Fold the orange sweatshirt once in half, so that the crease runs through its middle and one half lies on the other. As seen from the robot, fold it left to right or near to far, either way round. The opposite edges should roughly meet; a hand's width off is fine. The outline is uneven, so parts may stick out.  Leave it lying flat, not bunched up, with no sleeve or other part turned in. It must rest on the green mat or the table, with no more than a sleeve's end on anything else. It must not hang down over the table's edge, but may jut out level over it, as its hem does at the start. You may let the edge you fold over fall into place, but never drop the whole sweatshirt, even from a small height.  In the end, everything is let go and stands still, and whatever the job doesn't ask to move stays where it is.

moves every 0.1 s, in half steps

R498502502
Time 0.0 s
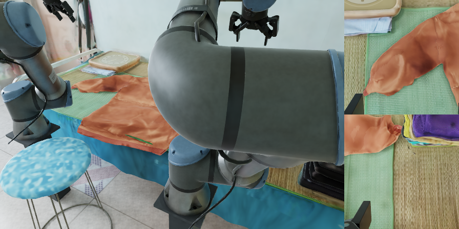C532 R570555448522587544587502451087 L373556554524587543587500450088

R490510511498496500500
R476522521496492499500
R462536532492488499500
R449548540490486498500
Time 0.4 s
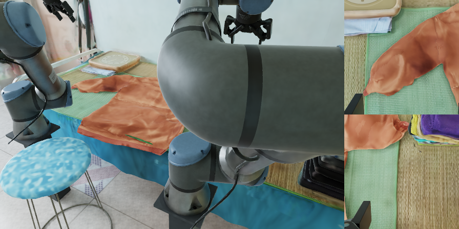C532 R566560452520588542590500456087 L373556554524587543587500450088

R436560546488482498500
R421570550486478496500
R407578552485474494500
R395584550483472491500
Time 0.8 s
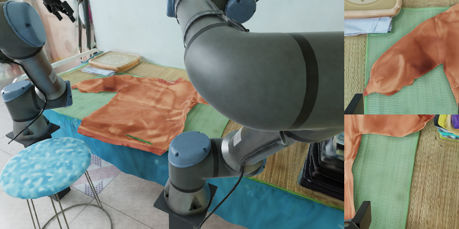C532 R551572461517591537595494469087 L373556554524587543587500450088

R384590544483470489500
R373594536484468485500
R364598527484464483500
R358600516487462482500
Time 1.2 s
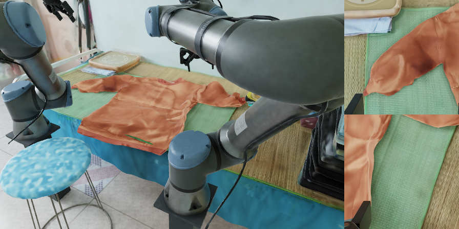C532 R528590467519593531598484491087 L373556554524587543587500450088

R358600503487460480500
R356598491492458476500
R359596481494456475500
R363596468498454473500
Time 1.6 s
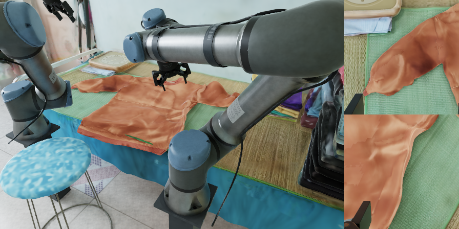C532 R502607465524592532594470518087 L373556554524587543587500450088

R369592459500454474500
R376586450504452472500
R385580445506452475500
R396576443510452475500
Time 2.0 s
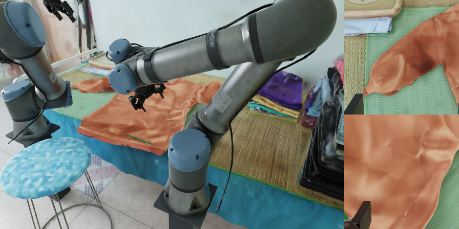C532 R480623456528587542578454543087 L373556554524587543587500450088

R404570440512452478500
R413562437516452478500
R423554439515452482500
R433550441517456484500
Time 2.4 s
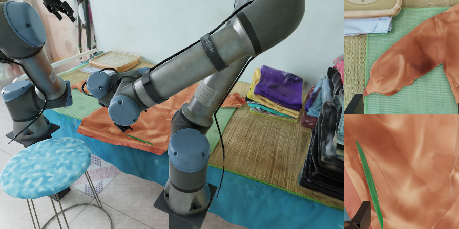C532 R465634445523579557556441558087 L373556554524587543587500450088

R440544446516456486500
R443538448518460489500
R451530454517462493500
R456526457515466494500
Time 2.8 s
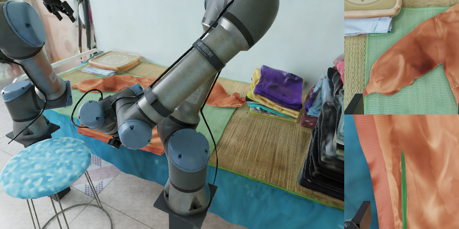C532 R455641436512571570536431563087 L373556554524587543587500450088

R466522462513468496500
R471518469511474496500
R476512476511478498500
R481508483508484499500
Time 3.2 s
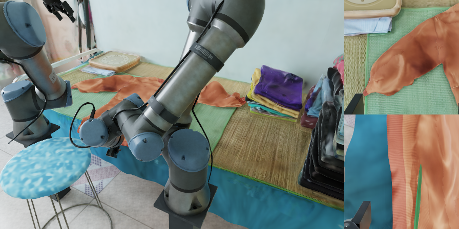C532 R450644431502566576524426563087 L373556554524587543587500450088

R490504488504490501500
R497502495
hold
hold
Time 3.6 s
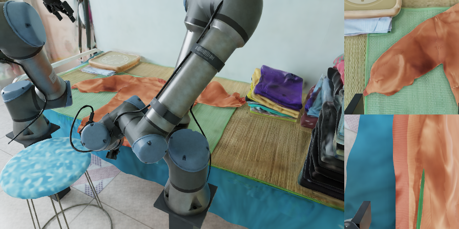C532 R449644430500565576523426563087 L373556554524587543587500450088

hold
hold
R501512504504500499483
R504522511507500497483
R506530515509500495483
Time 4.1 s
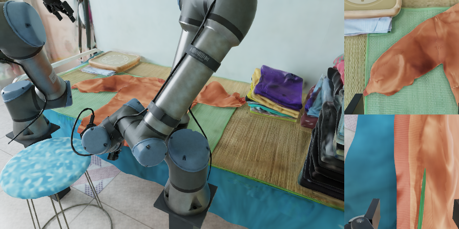C532 R450647431500563578522424561071 L373556554524587543587500450088

R504528515509500497500
R506528515509500497500
R505526517509500497500
R507526519509500497500
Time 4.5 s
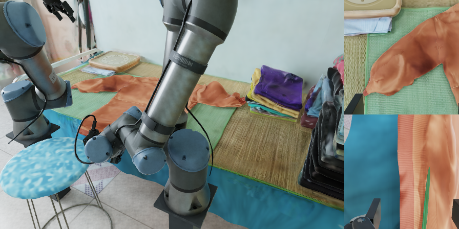C532 R451652434502559581520421557071 L373556554524587543587500450088

R505524519509500497500
R507520521509500497500
R507516521507500497500
R509514522507500497500
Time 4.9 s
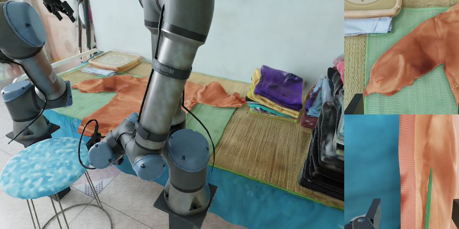C532 R452655437503555584519418553071 L373556554524587543587500450088

R507512519
R505510517504500499500
R504506515
R504504515504500499500
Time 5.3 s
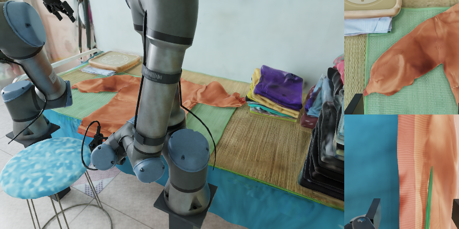C532 R453657440503553585518416552071 L373556554524587543587500450088

R504502515
R504502515504500499500
R504502511
R504502511
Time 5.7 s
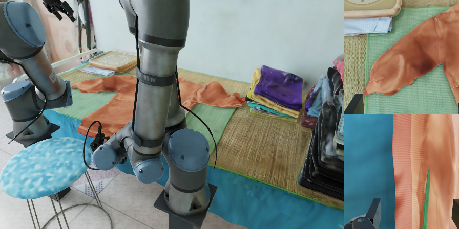C532 R454657443504551586518415550071 L373556554524587543587500450088

R502502511502500500500
R502502511
R503502509
R503500507502500498500
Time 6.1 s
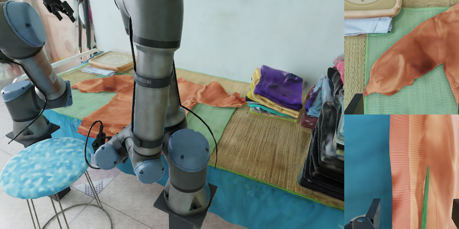C532 R455658444504551586518415549071 L373556554524587543587500450088

R501500506
R501500506
R501500506
R501500506
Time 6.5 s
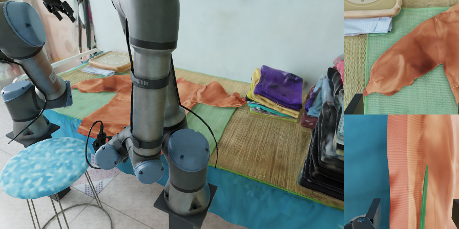C532 R455658445504550587517414549071 L373556554524587543587500450088

R501500504502500500500
R501500504
R501500504
R499500506
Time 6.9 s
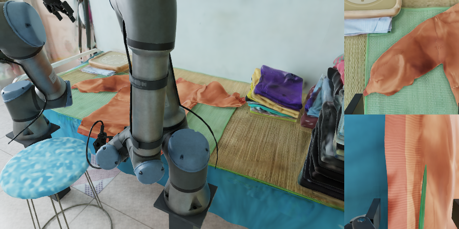C532 R455658446504549587517414548071 L373556554524587543587500450088

R501500506
R501500506502498498500
R501500504
R501500504
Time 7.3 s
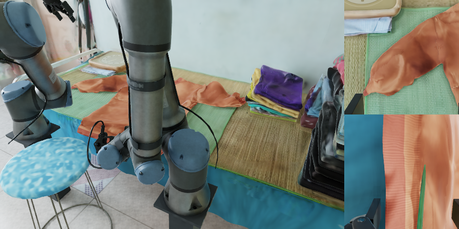C532 R456658447504548587516413547071 L373556554524587543587500450088

hold
hold
hold
hold
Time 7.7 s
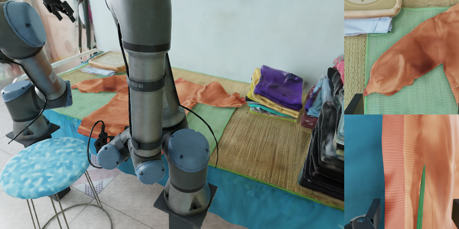C532 R456658447504548587516413547071 L373556554524587543587500450088

hold
hold
hold
R500488500500500500460
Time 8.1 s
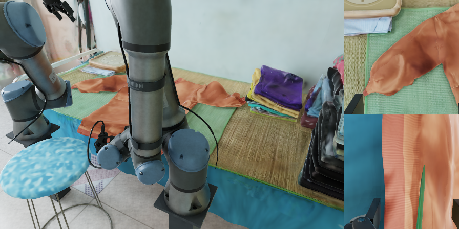C532 R456658447504548587516413547070 L373556554524587543587500450088

R500476502500500500460
R500468502500500502460
R499468504500500502460
R499466504500500502463
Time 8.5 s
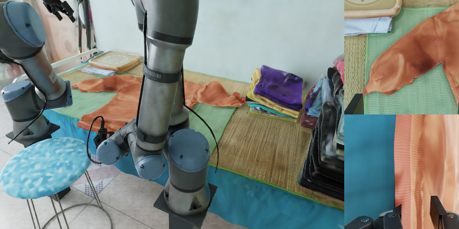C532 R456653448504548588517413547025 L373556554524587543587500450088

R499466504500500500470
R500466502500502500481
R500468502500502500485
R501468504498500502488
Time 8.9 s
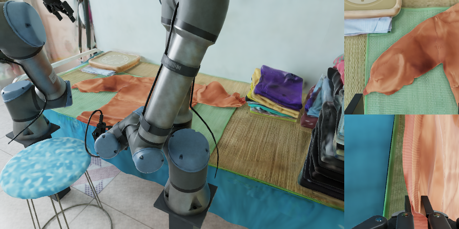C532 R456647449504548588517413547010 L373556554524587543587500450088

R503470507496500501490
R503468507496500501491
R501468506496500501491
R503468507
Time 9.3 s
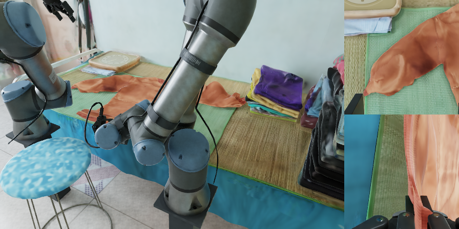C532 R457641450504550586517414549009 L373556554524587543587500450088

R501468508496500501492
R503468509
R501468506496500501492
R501480504
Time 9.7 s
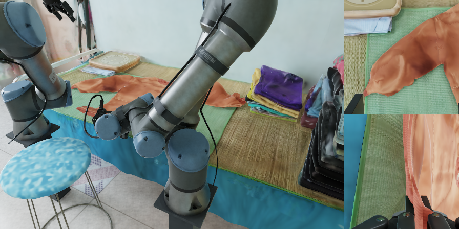C532 R457635451503552585517416551009 L373556554524587543587500450088

R500490502
hold
hold
hold
R502488502498500502492
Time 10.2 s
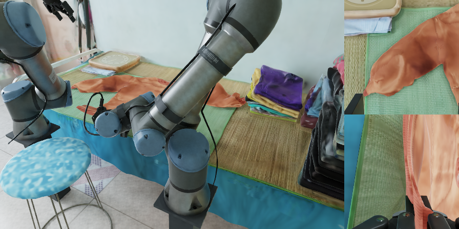C532 R457635451503552585518416551009 L373556554524587543587500450088

R503478507495500503492
R504470511493500503492
R504470511493500503492
R502468511493500503492
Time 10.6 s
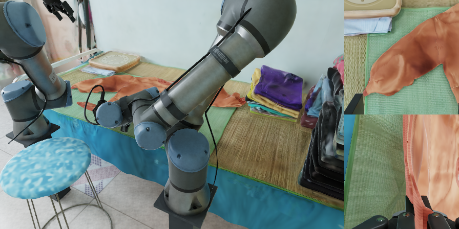C532 R458630453502555583519418554009 L373556554524587543587500450088

R502468511493500503492
R502470511493500503492
R504470511493500503492
R504470511491500503492
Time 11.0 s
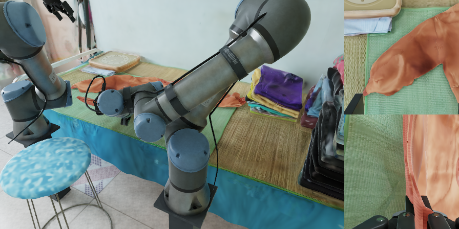C532 R458624455501559581520421557009 L373556554524587543587500450088

R504470513491500503492
R504472513489502504492
R506472515489502504492
R506470515489500504492
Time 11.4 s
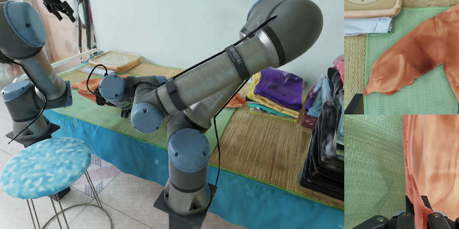C532 R459619458500564577522425562009 L373556554524587543587500450088

R506470515489500502492
R504470513491500505492
R504472513491500505492
R506474515491500505492
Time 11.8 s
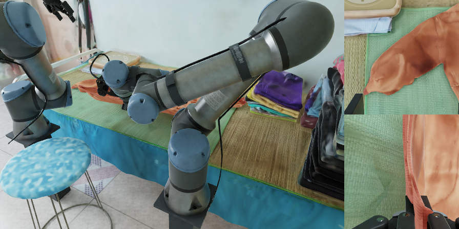C532 R460614460499568573524429566009 L373556554524587543587500450088

R505472517489500502492
R505472517489500504492
R505474517489500504492
R505474517489500504492
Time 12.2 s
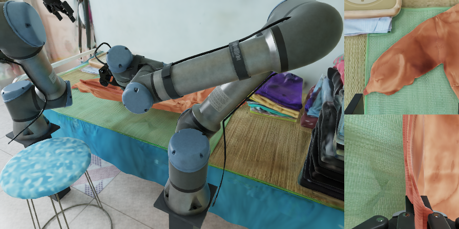C532 R461609463497573569526434571009 L373556554524587543587500450088

R505474519489500502492
R505474517489500504492
R505474517489500504492
R507474519489500504492
